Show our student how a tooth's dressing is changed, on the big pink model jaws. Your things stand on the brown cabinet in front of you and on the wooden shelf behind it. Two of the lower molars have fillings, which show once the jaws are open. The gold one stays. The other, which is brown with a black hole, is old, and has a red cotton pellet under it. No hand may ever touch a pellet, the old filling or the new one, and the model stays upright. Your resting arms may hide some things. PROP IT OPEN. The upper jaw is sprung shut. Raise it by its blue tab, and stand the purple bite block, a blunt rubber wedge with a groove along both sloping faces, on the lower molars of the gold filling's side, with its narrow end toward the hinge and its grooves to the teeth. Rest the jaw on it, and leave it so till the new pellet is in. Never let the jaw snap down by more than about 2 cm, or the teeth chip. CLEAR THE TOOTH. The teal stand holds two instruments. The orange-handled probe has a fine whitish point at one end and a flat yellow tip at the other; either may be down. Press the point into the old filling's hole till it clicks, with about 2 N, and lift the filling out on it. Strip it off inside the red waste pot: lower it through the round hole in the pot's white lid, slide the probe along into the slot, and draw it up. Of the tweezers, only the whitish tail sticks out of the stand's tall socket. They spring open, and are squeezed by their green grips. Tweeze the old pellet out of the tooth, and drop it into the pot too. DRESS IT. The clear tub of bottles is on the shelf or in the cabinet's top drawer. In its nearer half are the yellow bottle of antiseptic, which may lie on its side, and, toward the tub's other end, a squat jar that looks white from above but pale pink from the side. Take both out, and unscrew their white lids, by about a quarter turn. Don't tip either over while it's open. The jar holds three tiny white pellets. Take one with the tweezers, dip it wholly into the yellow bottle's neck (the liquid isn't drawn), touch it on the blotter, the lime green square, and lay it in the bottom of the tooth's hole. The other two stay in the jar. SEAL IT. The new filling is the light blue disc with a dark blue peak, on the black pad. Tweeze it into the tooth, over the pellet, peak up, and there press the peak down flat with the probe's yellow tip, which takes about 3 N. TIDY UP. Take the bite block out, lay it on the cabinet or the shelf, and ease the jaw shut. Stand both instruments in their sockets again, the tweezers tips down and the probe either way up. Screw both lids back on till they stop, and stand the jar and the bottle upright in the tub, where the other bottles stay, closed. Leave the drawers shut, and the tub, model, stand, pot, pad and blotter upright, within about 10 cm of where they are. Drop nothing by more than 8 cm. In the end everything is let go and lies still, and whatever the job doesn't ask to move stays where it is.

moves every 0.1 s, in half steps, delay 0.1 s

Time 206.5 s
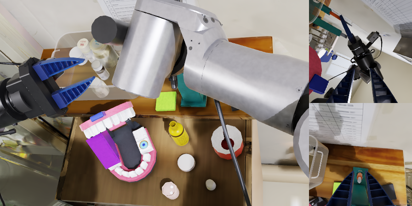C558 R472652360501583556600499499023e520584278 L431624340598484514479419554034e342625271

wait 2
R499470480
R498442460
R497454474
R498484494
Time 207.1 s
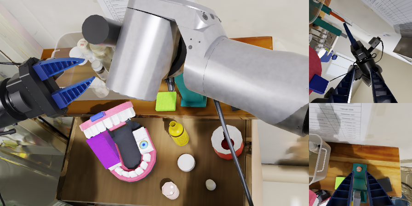C558 R472646355501583556600499498023e522580277 L431624340598484514479419554034e342625271

hold
hold
R497478478502494502527 L505490490508504506500
R492456458504488504527 L513478477514508509500
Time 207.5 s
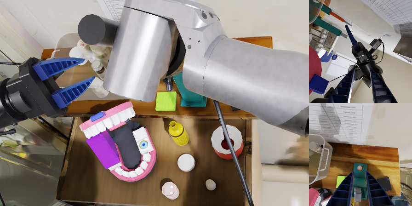C558 R472644354501583556600500500029e523579276 L431624340598485514480418554034e342625271

R490442452506484504514 L517470471519510511500
R493462470504490504500 L511480479512506507500
R492472464506486506500 L513476477514508509500
R487470447510478507500 L518470469521512513500
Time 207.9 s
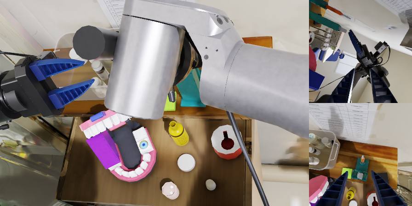C558 R470636346493580559600502509049e531575271 L434620335599490507488412546034e340620271

R492474450508480506500 L517468471519512511500
R494506456510476507500 L518468467519512513500
R492532454513470511500 L524462459525514519500
R496558454510468509500 L526458459527516519500
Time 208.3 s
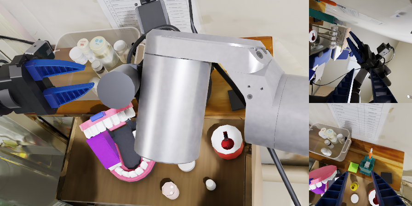C558 R468633337478574563596507526049e541575264 L437613328600500498501406533034e340614272

R496566462510468509500e560556463 L524462461525516517500
R503554472504480506500e541544476 L517478473517510511500
R503556476502484508500 L515482475517510511500
R495558478510476509500 L518484469519512515500
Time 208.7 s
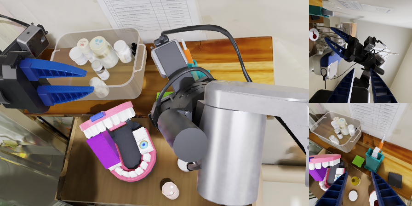C558 R467643331461567563589510545049e552584258 L441607322599512490513402517034e340607274

R503564476504482506500 L517482471517510511500
R503566476504480508500 L515490473519510511500
R499566478510474509500 L518494469523514515500
R509564482504482506500 L517492475517512511500
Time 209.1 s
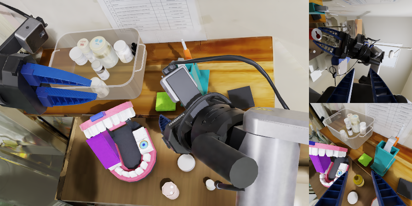C558 R465654327445559559578510562049e557591253 L445604316596523485523403502034e341602276

R505558486504480508500 L519500473519512513500
R501558486510472509500 L522512467523514517500
R509564488510472509500 L526516463527516519500
R508554492510470509500 L524526465527518519500
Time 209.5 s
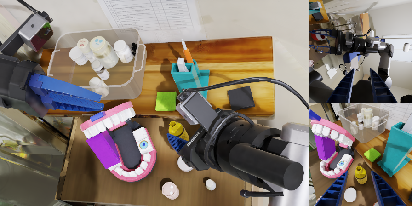C558 R464665324431551551564510576049e559595252 L449605310591536481533407484034e344598278

R508536500512468509500 L524534465527518519500e519496517
R512526503514468507500 L524542467527516519500
R510512509514468507500e477522529 L526546467527518519500
R509502512514468507500e483538523 L526554469527518519500
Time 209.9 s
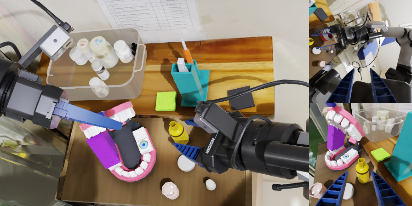C558 R465671323416540537542507590049e552592260 L453613303583552479542418462034e347597281

R507496516514470509500 L523562471525516517500
R505496514512472509500 L521564475525514517500
R507502512508482506500 L515546481517510511500
R506506506502494502500e502530498 L517546481515512511500
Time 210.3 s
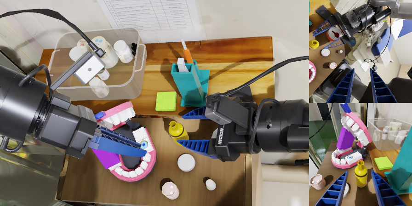C558 R465669325407530521522500598049e548599265 L458626298573565482546432443034e351596284

R502506500e513526487 L517560481519512515500
R502498506 L515550481517510511500
R502500504 L515550483517510511500
L517562483519512513500
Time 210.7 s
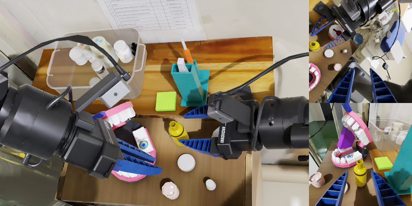C558 R465670325407530519520500598049e548603264 L461636295566574486547444432034e354597287

Re511516487 L517558481517512511500e529518519
Re511518487 L515558485517512513500e531518518
R502496504 L517564483519514515500
L515556483517512513500
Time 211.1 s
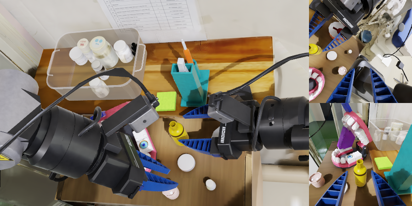C558 R465670325406530519520500598049e549604263 L464649293558581491546458421034e360599290

L515556485517512513500
L517564489521512515500
L513554487517510511500
Re508512492 L514550491517512511500
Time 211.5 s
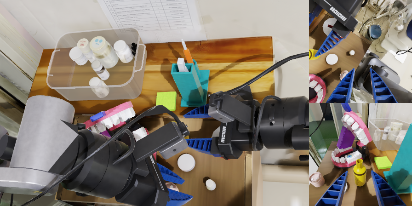C558 R466670325407530519520499598049e549604263 L467661291550587498543474413034e369601294

Re508512492 L514552499519512513500
L514548497515510513500
L511530511513508511500
L509516522510508507500
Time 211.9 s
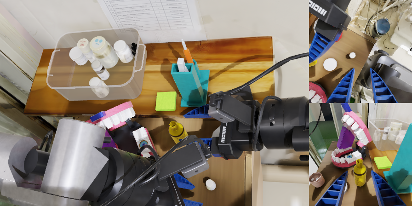C558 R466670325407530519520500598049e550606262 L470670291542590505538488408034e377603296

L507510524508506506500
L505510518508504506500
L505508514506502504500
L505506514504502504500
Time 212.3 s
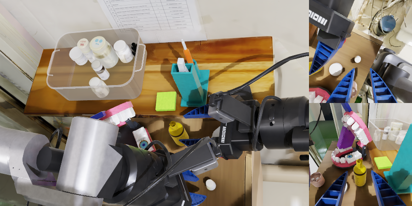C558 R466670325407530519520500598049e550606262 L471672295539591509535495406034e381603297

L503506514506504504500
L505506514506504504500
L503506512504502504500
L502504506
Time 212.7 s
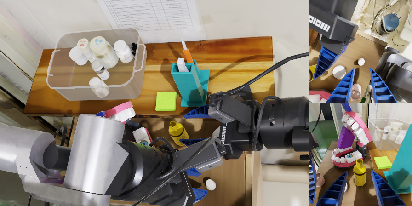C558 R466670325407530519520500598049e550606262 L472674297537592512533499406034e382603297

hold
hold
hold
R490508502 L506516504
R482514505 L510526503
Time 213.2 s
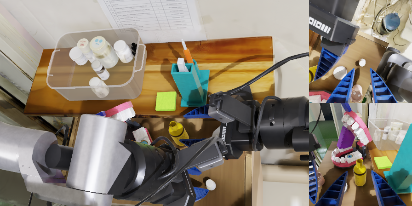C558 R465670325407530519520500598049e550606262 L473674298537592512533500406034e383603297

R480516505 L510530500
R490508504 L506518500
R492506502 L504514500
R490506504 L506514502
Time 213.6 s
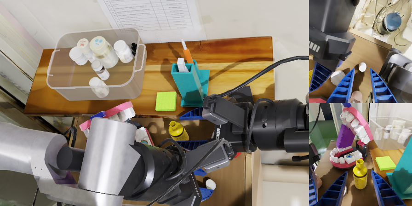C558 R463672326407530519520500598049e548608263 L474679299537592513533500406034e385606298

R488508503 L506518500
R490508504 L504516500
R492508504 L504516500
R492506504 L506514500
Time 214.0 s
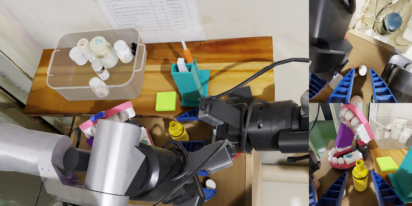C558 R461674326407530519520500598049e547609264 L475681299537592513533500406034e386607298

R492504502 L504510500
R496502502 L502506500
hold
hold
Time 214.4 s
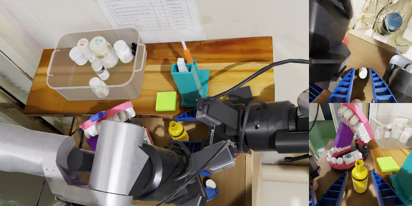C558 R460675327407530519520500598049e547610265 L476683299537592513533500406034e387608298

hold
R498500502500500500460 L500502498500502500466
R500500500500500500460 L500502498500502500466
R500500500500500500465 L500500498500500500481
R500500500500500500469 L500500500500500500483
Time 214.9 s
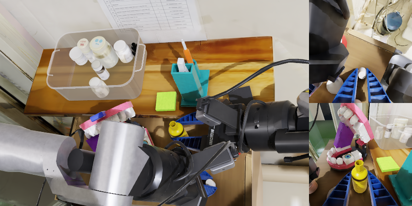C558 R460675327407530519520500598031e546610265 L476683299537592512532500405018e387608298

R500500500500500500469 L500500500500500500483
R500500500500500500469 L500500500500500500483
L495472488
L489444479
L493436482502498500490
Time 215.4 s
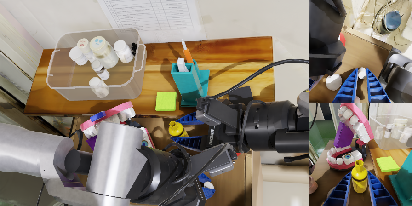C558 R460675327407530519520500598031e546610265 L475680297536592512532499405018e386607298

L482440497502486500490
L468438506502478498490
L476454507502484498490
L481462525500482500490e486458495
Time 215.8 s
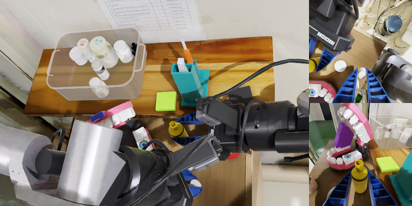C558 R460675327407530519520500598031e546610265 L470669296535592516542500409018e383599297

L476460545500472500490e484452493
L482468541504478500490
L484478541502480500490
L481476557500474500490
